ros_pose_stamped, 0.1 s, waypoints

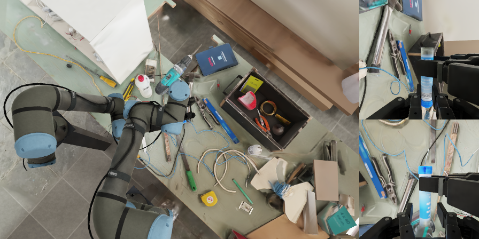R 524 -153 206, 0 0 -100, -85 52 0, 47. L 493 -190 203, 78 -47 -42, 35 -23 91, 20. Camera 324 -338 1374, 13 12 -98, 68 -74 0
right_pose: {position: {x: 0.5242, y: -0.1527, z: 0.2063}, orientation: {x: -0.489, y: 0.872, z: 0.000, w: 0.001}}
right_gripper: {position: 0.0468}
left_pose: {position: {x: 0.4933, y: -0.1898, z: 0.2032}, orientation: {x: 0.737, y: 0.406, z: 0.267, w: 0.468}}
left_gripper: {position: 0.0202}

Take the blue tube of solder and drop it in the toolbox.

right_pose: {position: {x: 0.5239, y: -0.1529, z: 0.2017}, orientation: {x: -0.493, y: 0.870, z: 0.000, w: -0.001}}
right_gripper: {position: 0.0047}
left_pose: {position: {x: 0.4938, y: -0.1889, z: 0.2037}, orientation: {x: 0.737, y: 0.406, z: 0.267, w: 0.469}}
left_gripper: {position: 0.0002}
